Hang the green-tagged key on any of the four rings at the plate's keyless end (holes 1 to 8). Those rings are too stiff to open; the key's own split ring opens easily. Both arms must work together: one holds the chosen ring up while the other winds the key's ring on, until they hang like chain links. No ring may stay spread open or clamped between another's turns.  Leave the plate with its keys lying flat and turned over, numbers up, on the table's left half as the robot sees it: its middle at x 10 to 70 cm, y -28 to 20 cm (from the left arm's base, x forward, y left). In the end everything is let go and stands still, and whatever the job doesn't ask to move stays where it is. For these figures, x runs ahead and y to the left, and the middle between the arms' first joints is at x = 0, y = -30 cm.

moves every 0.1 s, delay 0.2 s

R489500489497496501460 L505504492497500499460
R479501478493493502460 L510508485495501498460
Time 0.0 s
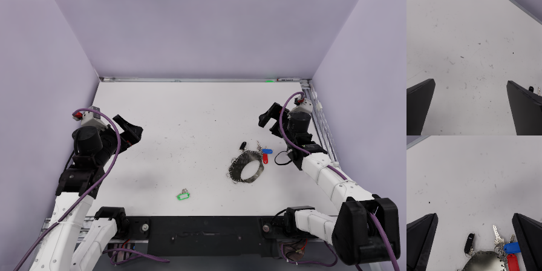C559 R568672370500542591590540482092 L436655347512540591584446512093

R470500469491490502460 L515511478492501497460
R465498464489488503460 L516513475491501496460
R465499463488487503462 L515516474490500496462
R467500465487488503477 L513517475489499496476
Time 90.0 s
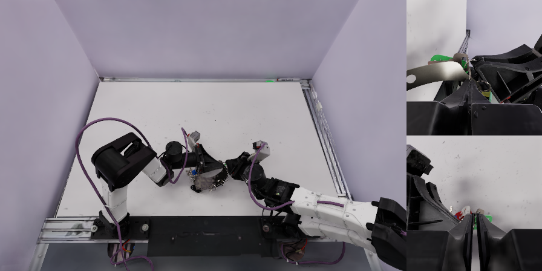C559 R524685333467539586583556506003 L518688330597515519513401507001

R499498502 L499511493495502504500
R499498502 L499511493495502504500
R499498502 L499510493496502503500
R499498502 L499510493496502503500
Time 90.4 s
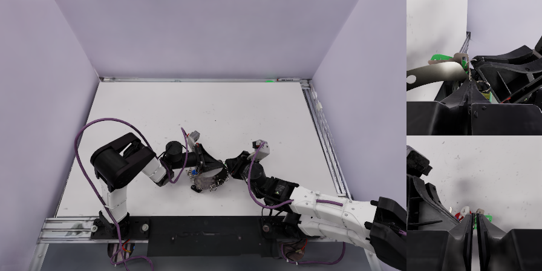C559 R524685334467539586583556506003 L518688330597515520514401507001

R499498502 L499509493496502503500
R499498502 L499509493496502503500
R499498502 L499509493497502503500
R499497502 L499508493497502503500
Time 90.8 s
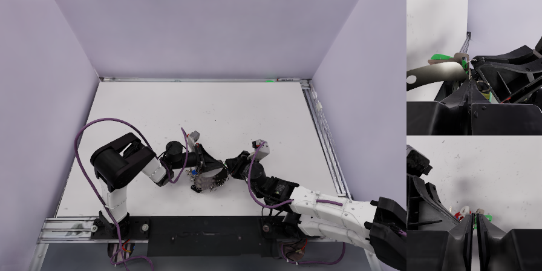C559 R524685334467539586583556506003 L518688330597516520515401508001

R499496502 L499507493497502502500
R499496502 L499507493498502502500
R499496502 L499507493498502502500
R499496502 L499507493498502502500
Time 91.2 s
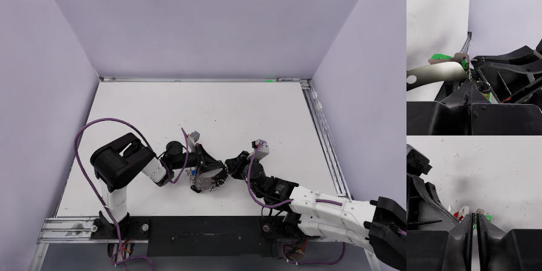C559 R524686334467540585583555506003 L518688330597517520515402509001

R499496502 L499507493498502502500
R499496502 L499507493498502502500
R499496501 L499507493498502502500
R498496501 L499507493498502502500
R498496501 L499507493498502502500
R499496502 L499507493498502502500
R499495502 L499507493498502502500
R500493503 L499507493498502502500
R500492503 L499507493498502502500
R500491504 L499507493498502502500
R499492502 L499508493498503502500
R499492502 L499508493497503502500
R499493501 L499508492497503502500
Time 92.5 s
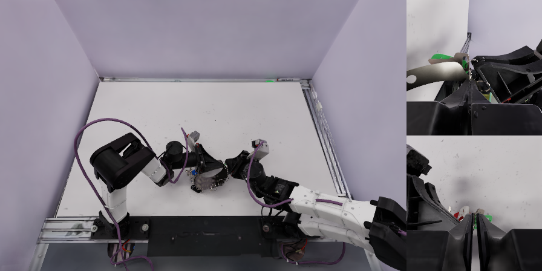C559 R524685334467540585583555506003 L518688330596516521515401509001

R499493501 L499509492497503502500
R499493501 L499509492497503502500
R499493501 L499509492497503502500
R499493501 L499509492497503503500
R499494501 L499509492497503503500
R499495501 L499510492497503503500
R499496501 L499511492497503503500
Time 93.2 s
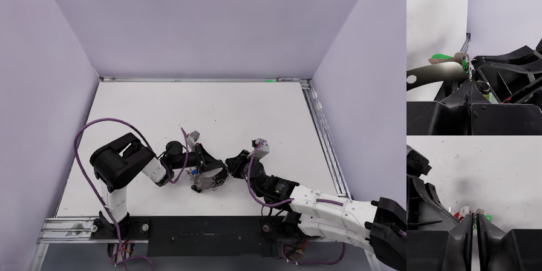C559 R524685334467540585583555506003 L518688330597516521514401508001

R499497501 L499512492497503503500
R499497501 L499511492497503503500
R499497501 L499512492497503503500
R499497501 L498512492497503503500
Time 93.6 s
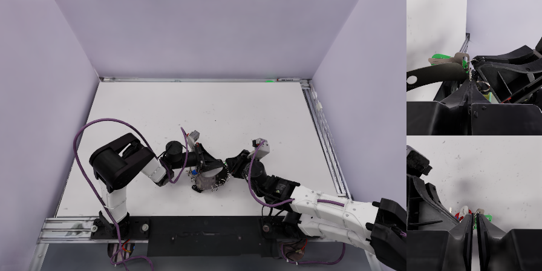C559 R524684334466540585583556507003 L518687330597515521514401508001

R499498501 L499512492497503503500
R499498501 L499512492496503503500
R498498501 L499512492496503503500
R498498501 L498512492496503503500
R499498501 L498512492496503503500
R499498501 L499512491496503503500
R499500500 L499512491496503504500
R500503498 L498512492496503503500
R500503498 L498512492497503503500
R501506498 L498512492496503503500
R502509497 L499512492496503503500
R502509497 L499512491496503503500
R502509497 L498512492497503503500
R502509497 L498512491496503504500
R502509497 L498512492496503503500
R502508497 L498512491497503503500
R502507497 L499512492497503503500
R502506498 L499511492497503503500
R501504499 L498510494498503503500
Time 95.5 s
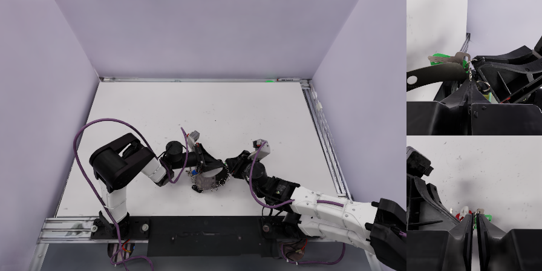C559 R524685334466538586582557507003 L518688330596516521515401509001

R501502500 L498508495498502502500
L498506496
L498505496
R501500502 L498504497
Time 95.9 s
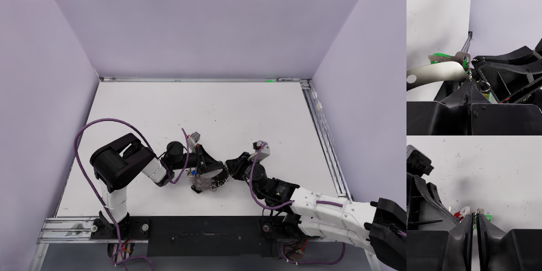C559 R524686333466539586582557507003 L518689329596518519516402510001

R501499502 L498504497
R501499502 L498504497
R501499502 L498503497
R501499502 L498503497
R500499502 L498503497
L498503498
L499503498
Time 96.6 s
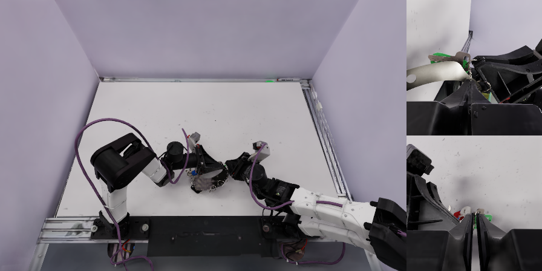C559 R524687333465539585582557507003 L518689329596518519516402510001

R500498501 L499502498
R500498501
R500498501
R501498501
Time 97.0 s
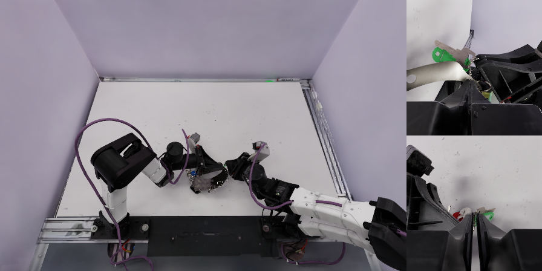C559 R524687333465539585582557507003 L518690329596519519517402510001

R500498501
R500498501
R500498501
R500498502496497499498 L500500500501501504500
R499499503491493498498 L500499500502502507500
R498499503486490498498 L500498500502503511500
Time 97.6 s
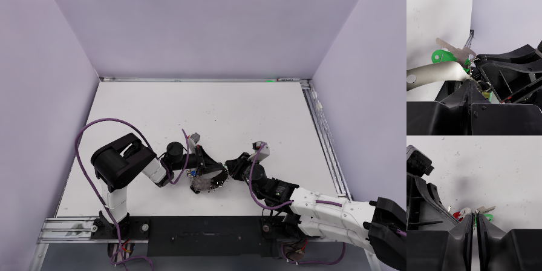C559 R524687333465539585582557507003 L518690329596519519517402510001

R498498504484488497498 L501496501503504512500
R498498504483488496498 L502496501503504513500
R497500502483487496498 L501497500503504514500
R497500501482486496498 L501498499503505514500
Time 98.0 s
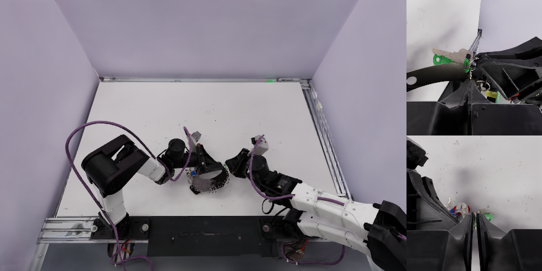C559 R523687334459549577581558507003 L518690329595526517525404508002

R496500500482486496498 L501496498503505514500
R497499499482485496498 L502496498503505513500
R496499498482485497498 L502496497503505514500
R497498496487488498498 L502495496503503510500
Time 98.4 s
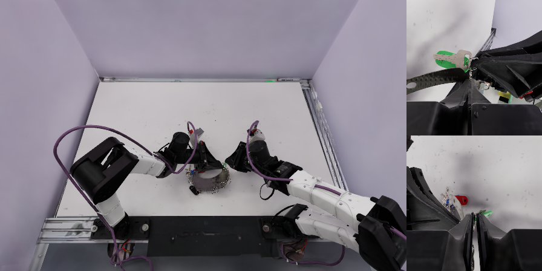C559 R523688336453562563583556505003 L518690330591538515538407504002

R498497495491492499498 L502496496502502507499
R499496494495494500498 L502496495502501503499
R500495496497497501498 L503495497
R500494498498498501498 L503494500
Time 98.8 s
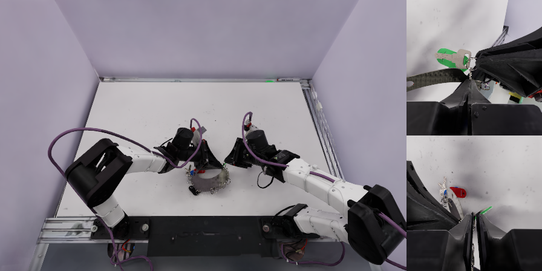C559 R522689336450570551583555506003 L518690329588546512546411501002

R500494499 L503493501
R500494500 L502493501
R500494501 L502494502
R500496500 L502496502
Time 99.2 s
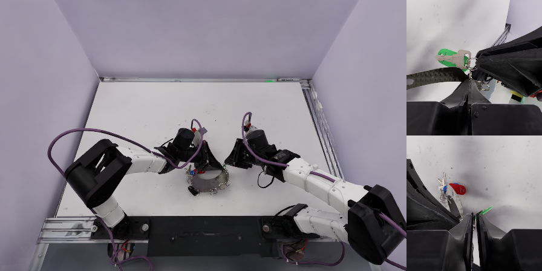C559 R522689335449571549583555507003 L518690328588547511547412501002

L502498501
hold
hold
hold
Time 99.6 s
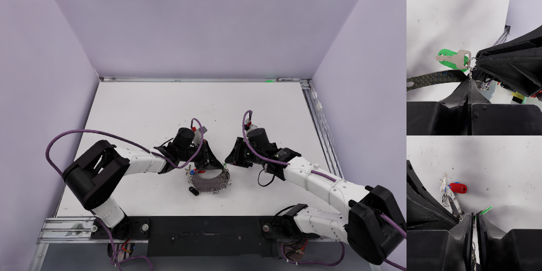C559 R522688335449571549583555507003 L518689329587547513547412500002

L501498501
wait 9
R499501498
R498501497
R498502496
R498503495
R498503495
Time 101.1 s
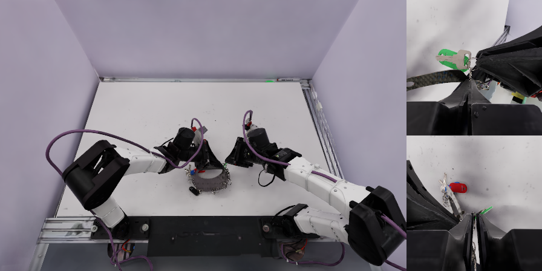C559 R523688335449571549583555507003 L518689329587547513547412500002

R499504496
R499504496
R498504495
R498504495
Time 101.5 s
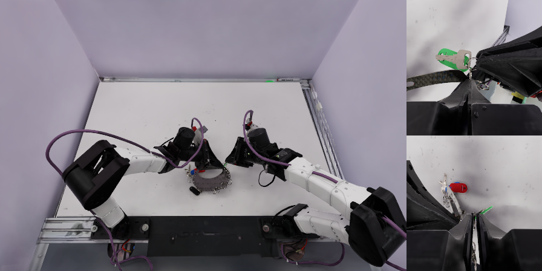C559 R523687335450571550583555507003 L518688329588547513547412499002

R498504496
R498505496
R499504497
R499503498
R499502499
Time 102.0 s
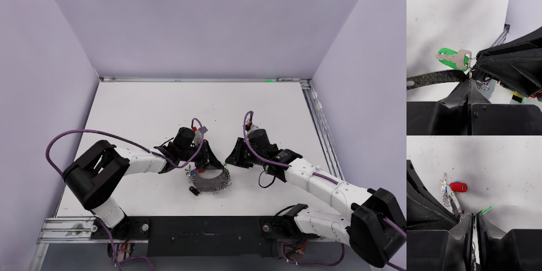C559 R523688335450570550583555506003 L518689328587547512547412500002

R499502499
R499502499
R499502499
R500502499
R500502499
R500502499
R500502499
R500502499
hold
R500502497
R500503496
R500504495
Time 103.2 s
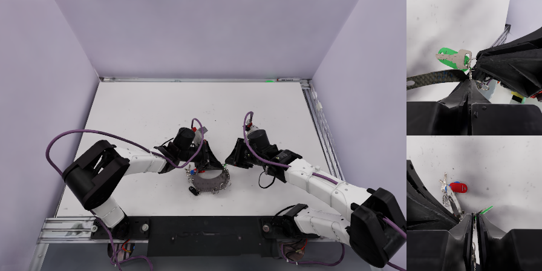C559 R523688335449570550583555506003 L518689328587547512548412500002

R500504493
R500503494
R501503494 L501498502
R501502495 L501497502
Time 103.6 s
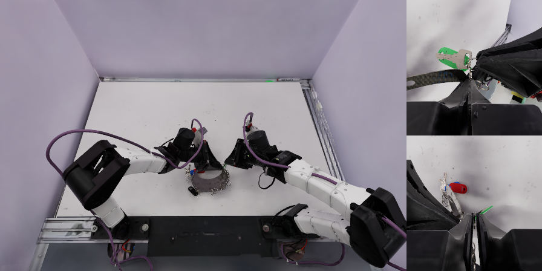C559 R522688334449570550583556507003 L518690328587548512548412501002

R501501495 L501497502
R501501495 L501496502
R501501495 L501496502
R501501495 L501496502
R501501495 L501497502
R501501495 L501497502
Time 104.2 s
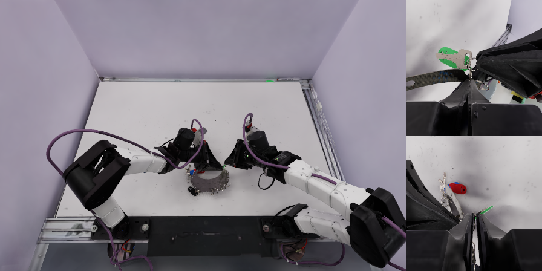C559 R522689334449570551583556506003 L518690328587548511548412501002

R501502495 L501497501
R501502496 L501497501
R500503496 L501498502
R500503496 L501498502
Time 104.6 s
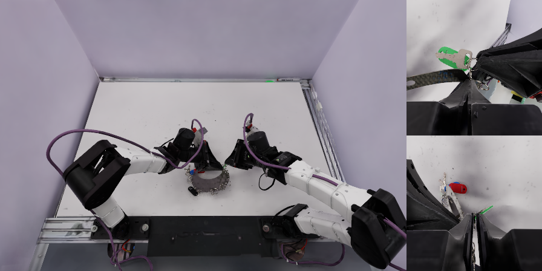C559 R522688334449569551583555507003 L518690328587547511548412501002

R500503496 L501498502
R500502497 L501498502
R500502497 L501498502
R500502497 L501498502
R500502497 L501498502
R500502497 L501498502
R500502497 L501498502
R500502497 L501498502
R500502498 L501498502
R500502498 L501498502
R501501498 L501498502
R501501498 L501498502
R501501499 L501498502
R500501499 L501498502
L501498502
L501498502
R500501499496497499498 L501497502506503501500
R500501500493495499498 L501497502512507503500
R500501500490493498498 L501496502517510505500
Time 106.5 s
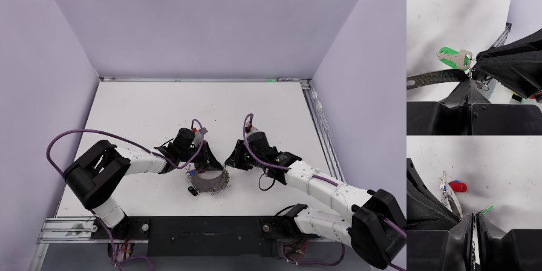C559 R522689333450570550583555506003 L518690328587548511548412501002

R499499503490492498498 L502495503521512506500
R499498503490491498498 L502494502523513507500
R499498502490490499498 L502494501524514507500
R498497502490490500498 L501493501524514507500
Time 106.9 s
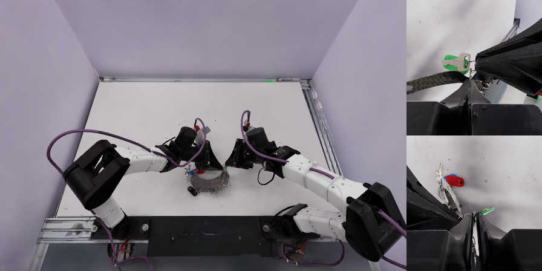C559 R523690333449576541584554504003 L518690328586550510551415487002

R497497502490490500498 L500493500524514507500
R497497501490489500498 L500492499524515506500
R497497500489489500498 L500493498524515506500
R498497499489490501498 L501492498524516506500
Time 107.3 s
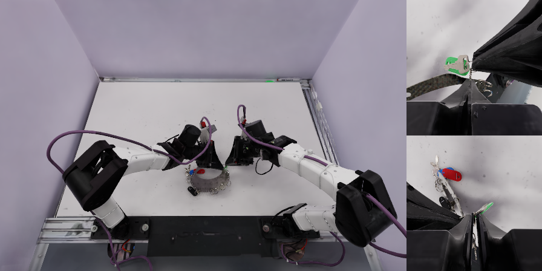C559 R523690334448580529585553505003 L519690328584553510553423465002

R498497499488490501498 L501492497524516506500
R499497498488490501498 L501492496523517506500
R498497497487490501498 L501492495523517506500
R499497496487490501498 L501492494523517506500
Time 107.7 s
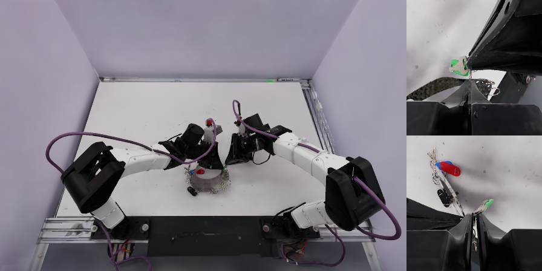C559 R522690334448583517585552506003 L519690329582557512552436444002

R499498495487490501498 L502492493522517506500
R500497494489492501498 L502492493516514504500
R501497494492494502498 L502492493510511502500
R501496494494497502498 L502492493505508500500
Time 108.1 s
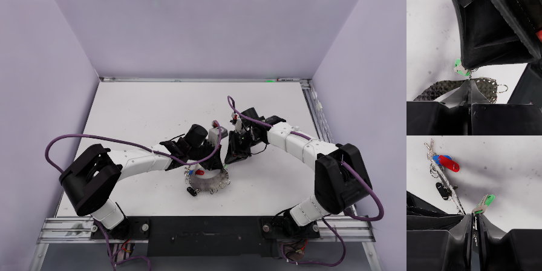C559 R521691335448585505585551508003 L519690329579560515549453427002

R501496494495498503498 L502492493503507499500
R501496494495498502498 L503492493501506499500
R501496495495498502498 L503492493501506498500
R501497495495499502498 L502493494500505498500
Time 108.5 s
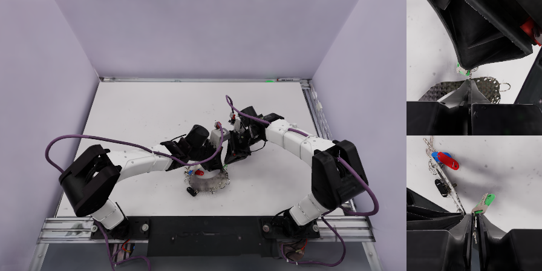C559 R521690335448585502585552509003 L519690329578561515547459422002

R501499495496499501498 L502495494500504498500
R501501496 L502496495499503499500
R501501497 L502497496
L502498498
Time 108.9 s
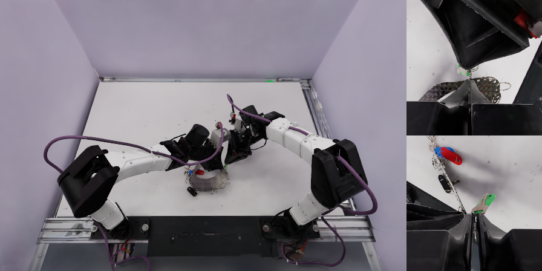C559 R522689334446584499584554508003 L519688328579560513545460420002

L502498499
L502498500
R500501502 L502498501
R500501502 L501498501
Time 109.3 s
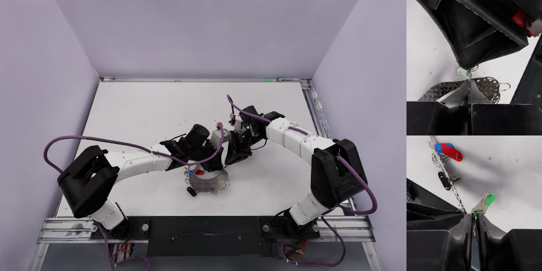C559 R522689333446584497584554508003 L519688327579561512543459420002

R500501502 L502498501
R500501502 L501498501
R500501502 L501498501
R500501501 L501498501
R500502501 L501498501
R500501502 L501498501
R500502501497498499498 L502498500505503499500
R500502501493495498498 L502498500509506500500
R500502500489492498498 L502498500513509501500
R500502499487490498498 L502498499516511501500
R501501496487489499498 L503497497517512502500
R502499494486489499498 L503497496518513501500
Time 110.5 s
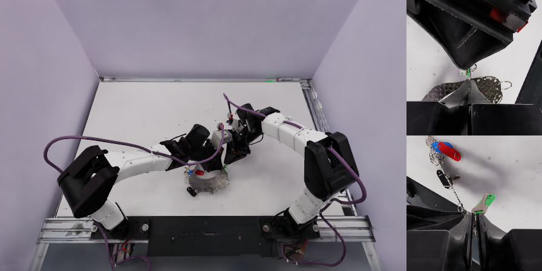C559 R521690334448585489585553507003 L518688328578561512541464416002

R503498493485490500498 L502497496518513501500
R503497492484490500498 L502496496517514501500
R503497491488493500498 L501497495513511501500
R504497490491495500498 L502498494508508500500
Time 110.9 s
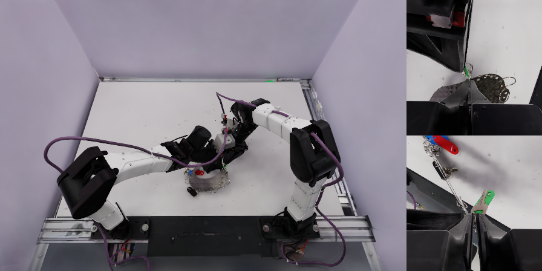C559 R520691335452584474585552510003 L519688328578561513532479408002

R505497490494498501498 L502497493505506499500
R504496491496499501498 L502497494503504499500
R503497492496499501498 L501497495502503499500
R503497492496500500498 L501498495501502498500
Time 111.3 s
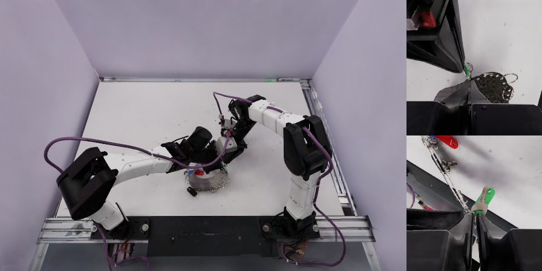C559 R520691335453582467585552511003 L519688328578561513526486405002

R503497493496500500498 L501498496
R503498495497500500498 L501499497
R502499496 L500500498
R502500497
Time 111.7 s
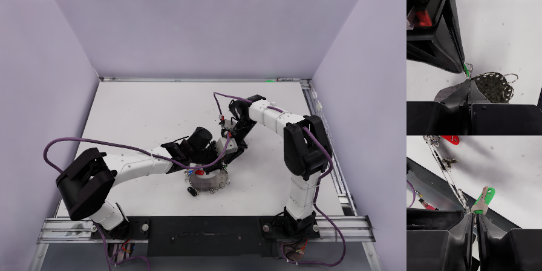C559 R520691334453581466584553510003 L519688327578561512525487404002

R502501498
R502501498
R501501498
R501501498
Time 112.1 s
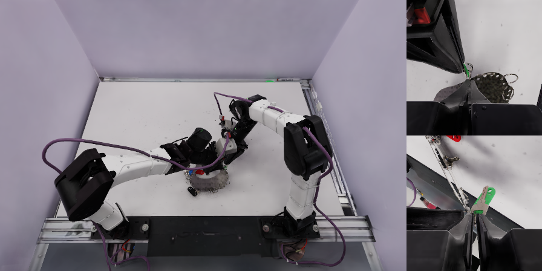C559 R521690334452581465584554510003 L519687327579560512524488404002

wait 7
R502500498
R503499496
R503498495
R504496495 L499501502
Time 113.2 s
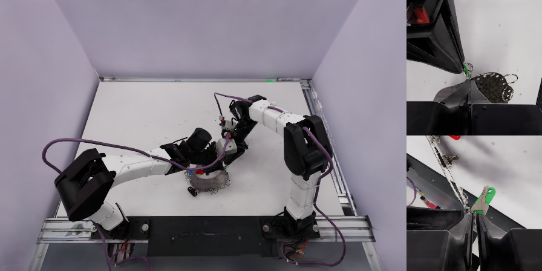C559 R521690333452580464584554509003 L519687326580559511523487404002

R504495497 L499500504
R504495498 L499501504
R504495499 L499501504
R504496499 L499501504
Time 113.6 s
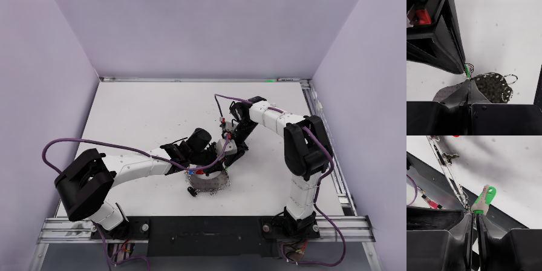C559 R521691332452580463584554508003 L520687326580559510522486403002

R504496499 L499501504
R504496499 L499501504
R504496499 L499501504
R503496499 L499500503
R503497498 L499501503
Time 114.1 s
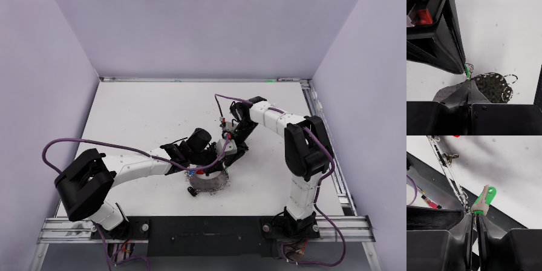C559 R521690332452580464583554509003 L520687326580559510522486403002

R502498498 L499501502
R502498498 L499501501
R501499498 L499501501
R501499498
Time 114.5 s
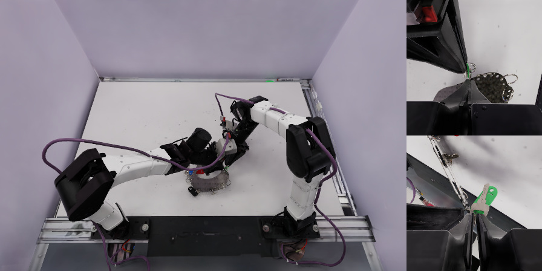C559 R521690332452581465584554510003 L520687326580558511523487403002

R501499498
R501499498
R501499498
R501500498
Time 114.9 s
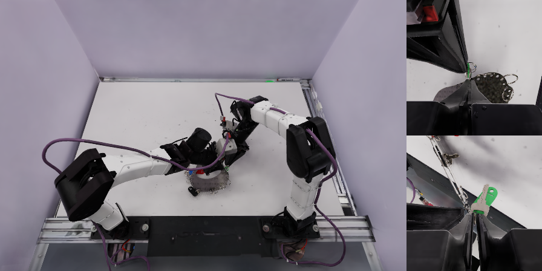C559 R521690332452581466584554510003 L520687326580559511523487404002

hold
hold
hold
hold
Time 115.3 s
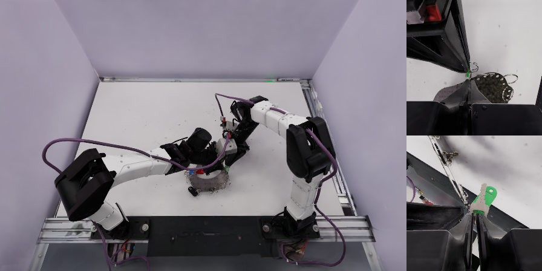C559 R522689331453581465584554510003 L520687327580559511523487404002

R500500500502501494498 L499501500502501495499
R500499500504501488498 L498501499505501489499
R501498500506502483498 L498502498507502484499
R500496500508501479498 L497501497508502480500
R499493502509502479498 L497497499508502478499
R499492503509503479498 L497495500508502477500
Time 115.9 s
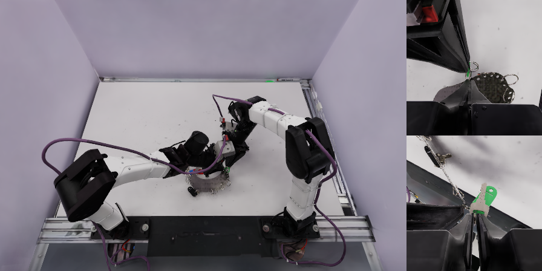C559 R522690331460585466588545511003 L520689326584553512521489403002

R498492504510504479498 L497494500508502476500
R499493503510504478498 L498495499508502476500
R499494503510504478498 L498496499508502477500
R497495503510504479498 L497495499509502477500
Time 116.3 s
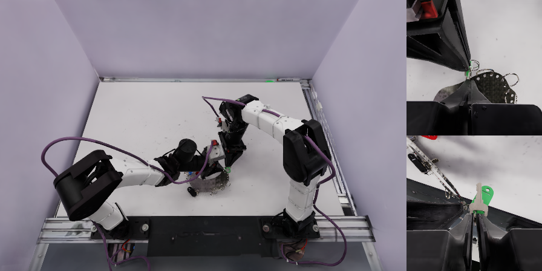C559 R522689331478593472595527514003 L519689326593534514518491402002

R496497503507504485498 L496496499506502484500
R494500503504504491498 L494498498503501490500
R493503503502504496498 L493500498501500496500
R492505503501503498498 L492502498
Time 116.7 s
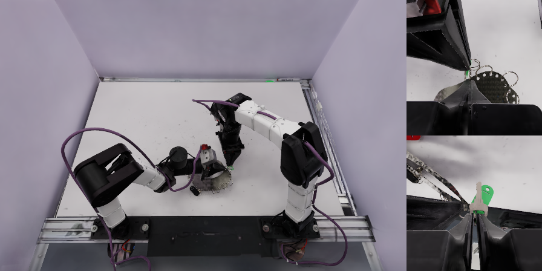C559 R523687331496598480599507515003 L521688326598513514514495401002

R492506504 L492504499
R492506504 L492504500
R493506505 L493504500
R495506504 L495504500
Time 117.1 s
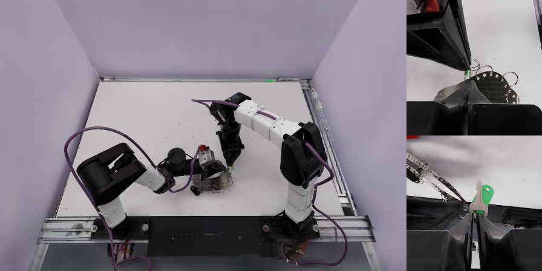C559 R523686330497598480599505512003 L520687326599510513514496401002

R497505504 L498503500
R499503504
R499502505
R499502504
